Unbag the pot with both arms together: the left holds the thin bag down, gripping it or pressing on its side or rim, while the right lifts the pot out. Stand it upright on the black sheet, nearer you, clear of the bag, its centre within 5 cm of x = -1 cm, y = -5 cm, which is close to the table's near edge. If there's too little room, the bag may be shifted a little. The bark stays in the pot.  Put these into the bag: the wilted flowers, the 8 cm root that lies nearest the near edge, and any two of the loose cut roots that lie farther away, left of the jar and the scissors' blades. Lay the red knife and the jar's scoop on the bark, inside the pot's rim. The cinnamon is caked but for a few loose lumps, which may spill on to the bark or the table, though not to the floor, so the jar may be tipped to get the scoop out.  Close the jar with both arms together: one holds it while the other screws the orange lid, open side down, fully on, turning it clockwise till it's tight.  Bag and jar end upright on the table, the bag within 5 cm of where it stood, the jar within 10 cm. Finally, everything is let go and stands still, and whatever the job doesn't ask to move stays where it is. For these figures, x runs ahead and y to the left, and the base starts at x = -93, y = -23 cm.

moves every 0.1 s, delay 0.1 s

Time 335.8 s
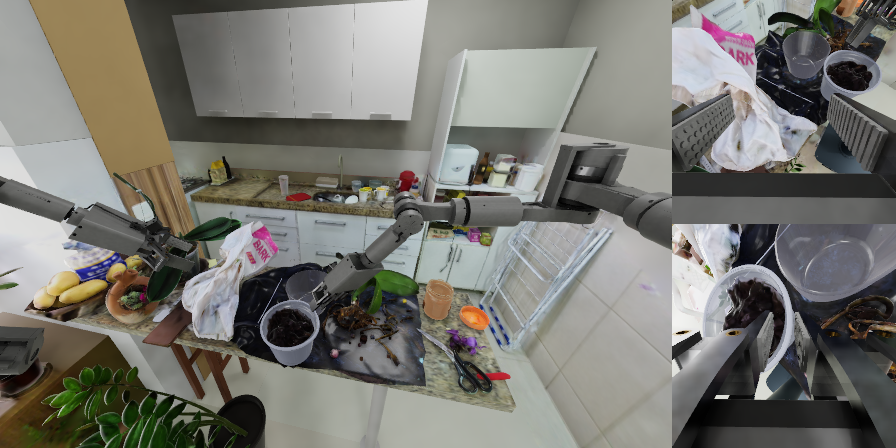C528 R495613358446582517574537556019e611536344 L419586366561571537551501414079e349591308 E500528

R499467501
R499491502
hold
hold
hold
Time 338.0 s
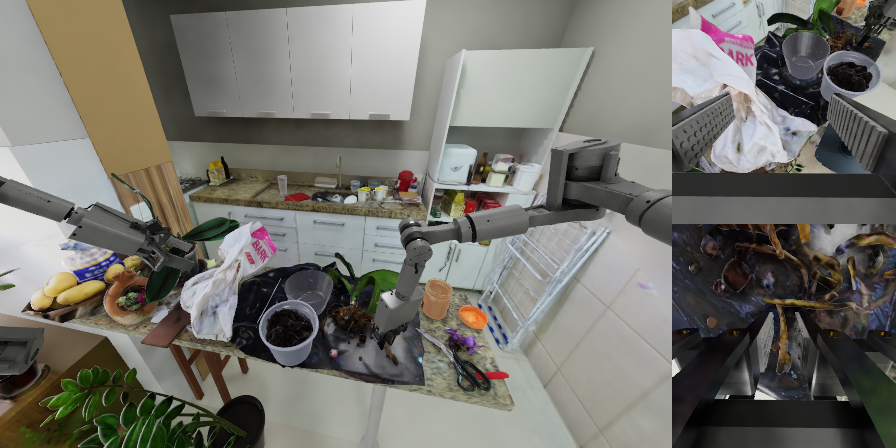C528 R539645351494599513590500544019e611536344 L419586366561571537551501414079e349591308 E500528

hold
R500501500
R500503500
R500504500
R500504500
R500504500
R500504500
R501504500
R500504500
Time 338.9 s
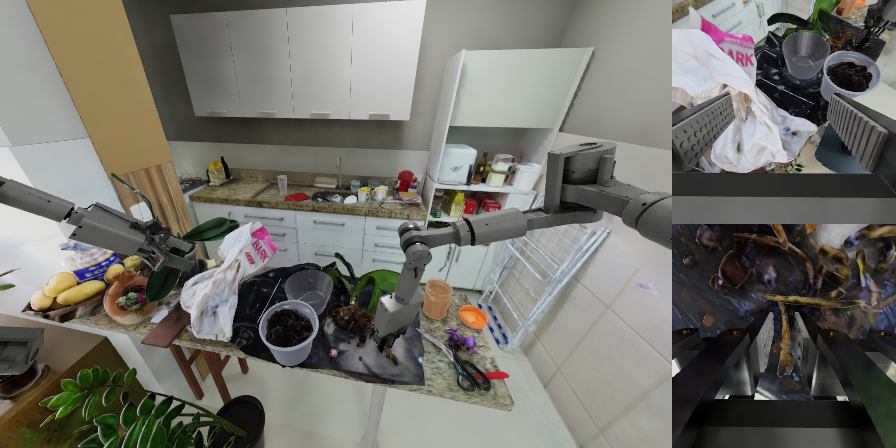C528 R539647350494599513590500544019e611538344 L419586366561571537551501414079e349591308 E500528

R500504500
R500500500
R500500500
R501500500
hold
R500499500
R500498500
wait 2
R500499500
R500499500500500500480
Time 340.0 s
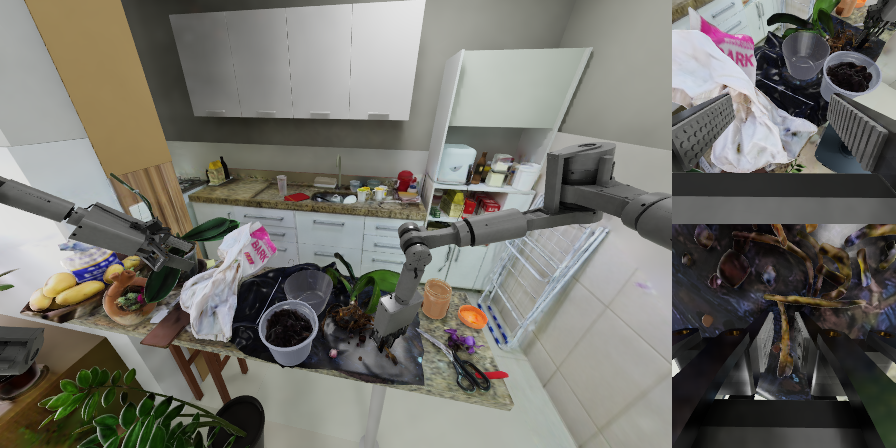C528 R538647350494599513590500545019e611538344 L419586366561571537551501414079e349591308 E500528

R500499500500500500480
R500499500500500500488
R500500500500500500494
R500500500500500500494
R500499500500500500494
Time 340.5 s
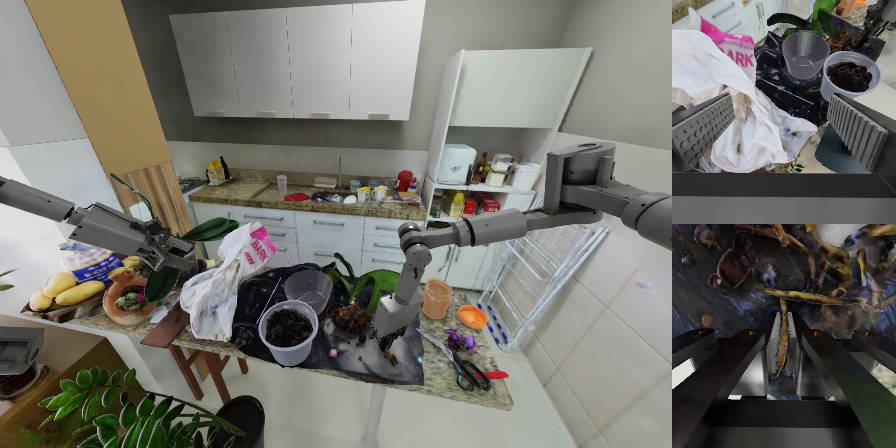C528 R538647350494599513590500545006e611537344 L419586366561571537551501414079e349591308 E500528

R501491497
R502484495
R501471497
R500462500
R499458502
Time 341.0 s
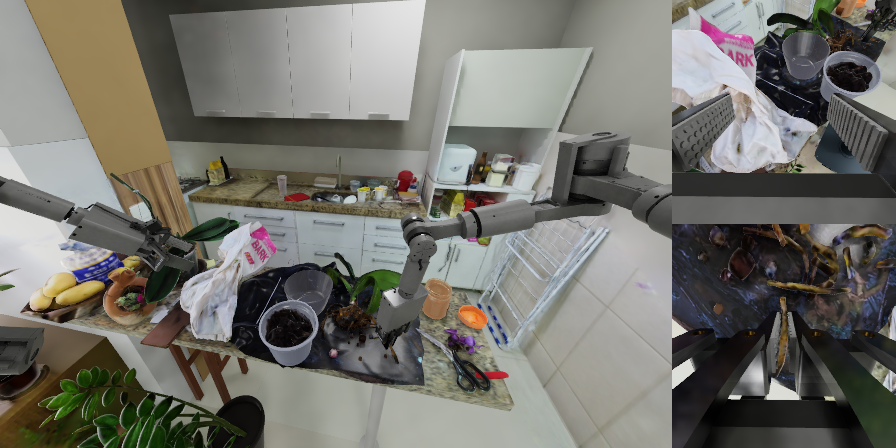C528 R540639348494599512590500544006e613533343 L419586366561571537551501414079e349591308 E500528

R500458502
R499475502
R499493502
hold
hold
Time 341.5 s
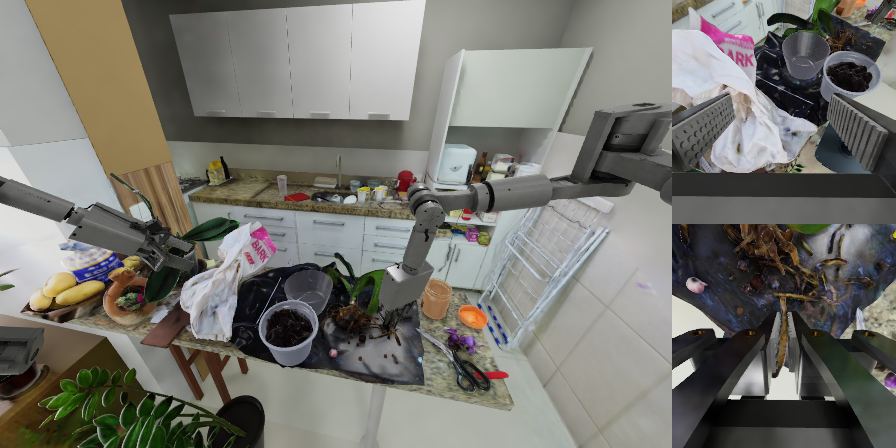C528 R539626349494599513590500543006e612525342 L419586366561571537551501414079e349591308 E500528

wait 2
R491498506501498501494e496501501
R467495523504494505494e485506503
R439490541508490508494e472511506
R421485553511487510494e461516506
R414483556512486511494e457519504
R420483553512487509494e456520502
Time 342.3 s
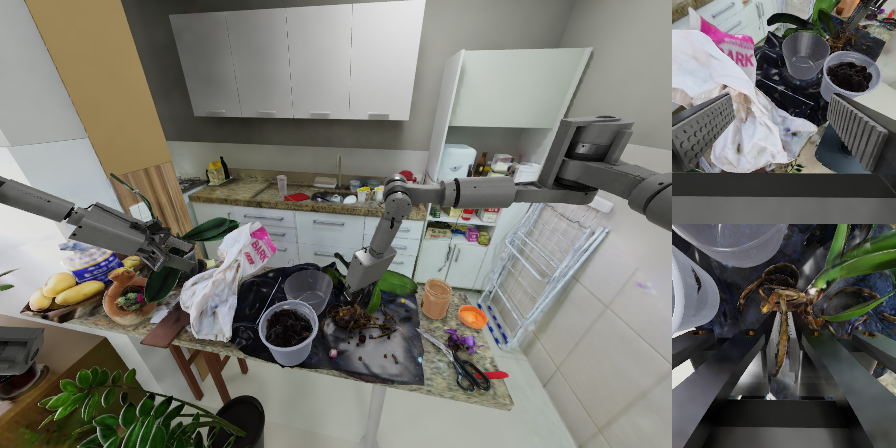C528 R513621368479595524581503559006e602529343 L419586366561571537551501414079e349591308 E500528

R432485545511488507494e459518500
R449490533509491505494e467515498
R471495519505496502494e479509498
R488498506e490504499
R497499500
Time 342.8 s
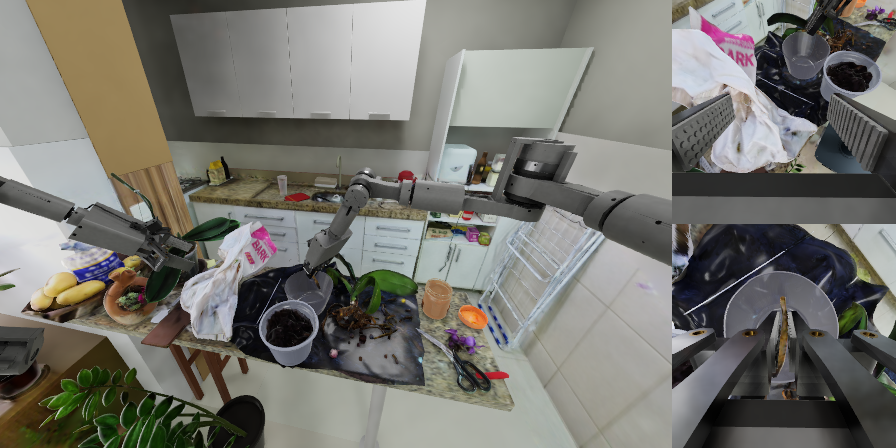C528 R485615386466588534570500571006e585538343 L419586366561571537551501414079e349591308 E500528

R499500500
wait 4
R495525504e495516500
R488573510e484545498
R490587505e481552495
R496548498e491528497
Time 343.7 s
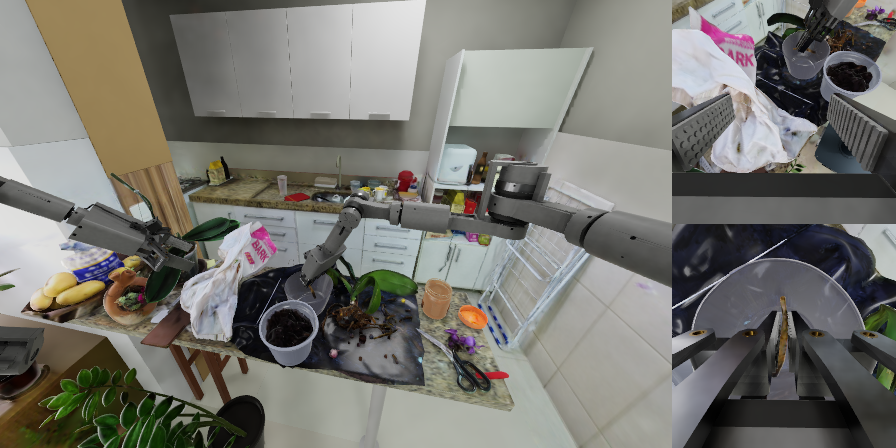C528 R483633390465587535570500571006e582546343 L419586366561571537551501414079e349591308 E500528

R499511497
hold
hold
hold
R500500500500500500515
R500500500500500500515
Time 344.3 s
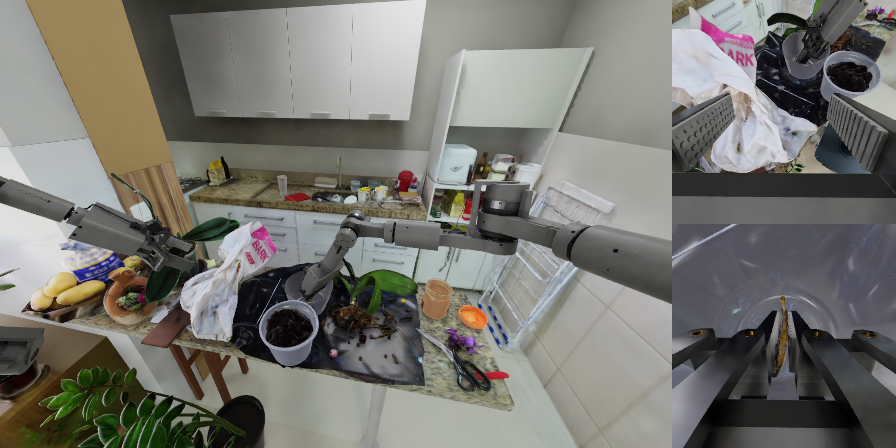C528 R482641389466588533570500571007e579553342 L419586366561571537551501414079e349591308 E500528

R499500500500500500513
R500500500500500500505
hold
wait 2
R504479495
R509458491
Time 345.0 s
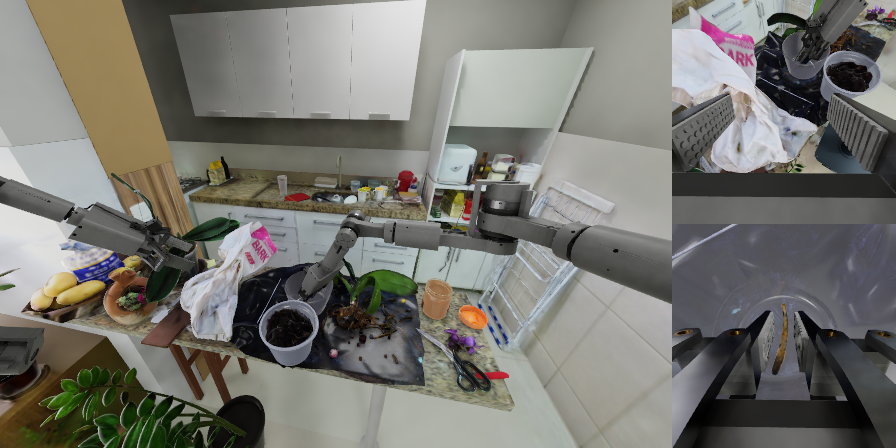C528 R483639388467588533570500571018e581550342 L419586366561571537551501414079e349591308 E500528

R514450490501501500500
R517452488501503500500
R522456484499510501500
R526460481498515501500
R528462481499516501500
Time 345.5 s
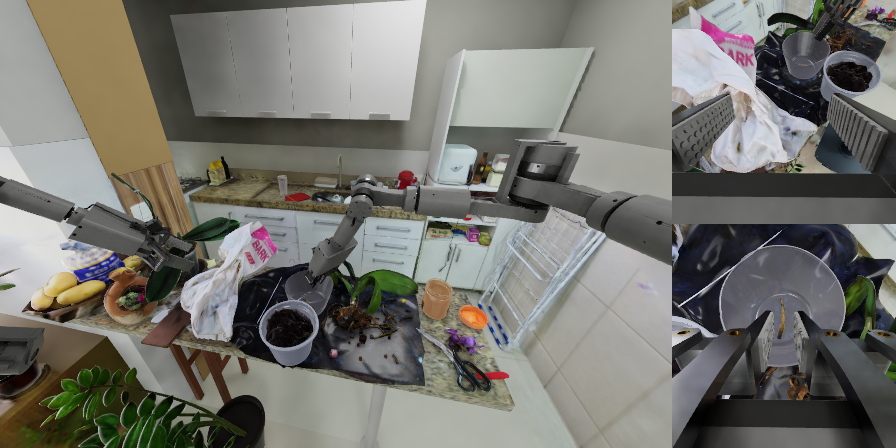C528 R492617381469588536578502563018e589536343 L419586366561571537551501414079e349591308 E500528

R529462480499516501500
R530463480498516500500
R529462480498516500500
R528462480498517501500
R528462480498517501500
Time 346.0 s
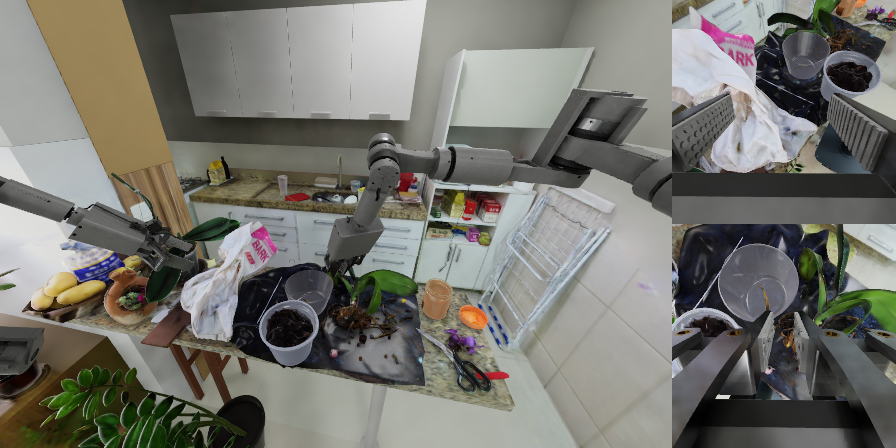C528 R508598370481590540594504535018e596520341 L419586366561571537551501414079e349591308 E500528

R516478489500509500500
R503492498
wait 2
R502503500499501500500e501501501
R506510502497507501500e501504502
R511518505495514502500e500507503
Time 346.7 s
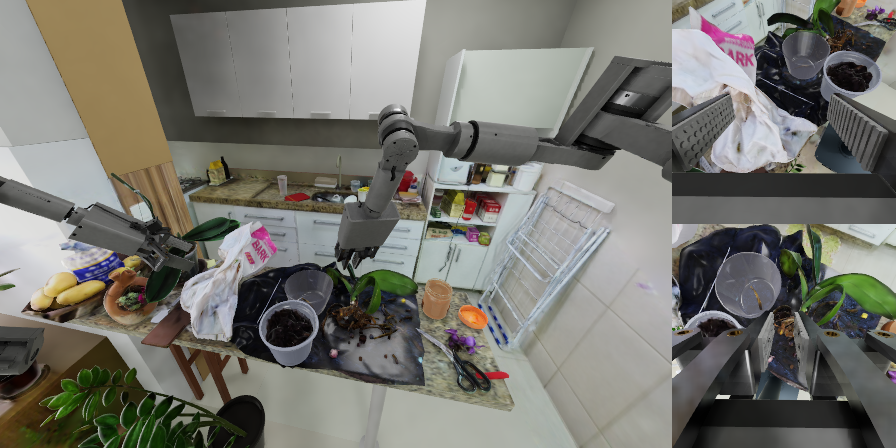C528 R515591366486590541598506519018e598514339 L419586366561571537551501414079e349591308 E500528

R516527507493520502500e499510504
R521534508491525501500e498513504
R526540507491529501500e498515505
R529543506491533501500e499517505
R532544505492535500500e499518505
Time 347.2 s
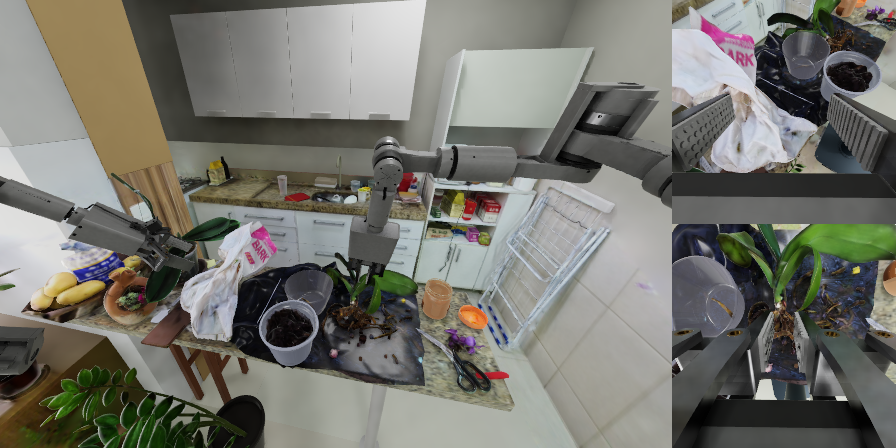C528 R525607370499595531596509475018e598519341 L419586366561571537551501414079e349591308 E500528

R534544505493536499500e499518505
R535543503495535498500e499518504
R534540502496534497500e499517504
R532536500497531497500e499516503
R529530500499527497500e501514503
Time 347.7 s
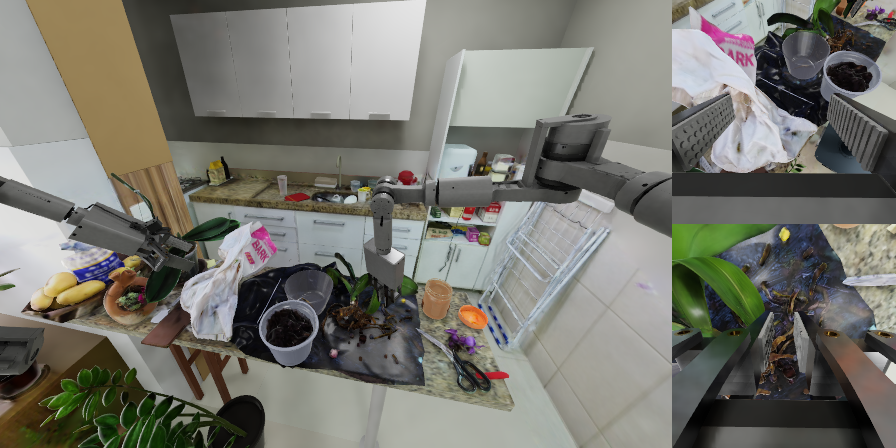C528 R543629372517597516560503420018e597528343 L419586366561571537551501414079e349591308 E500528

R525525500500522497500e501512502
R518518499500517498500e500509501
R510510499500510499500e499505501
R504504500500503499500e499502500
hold
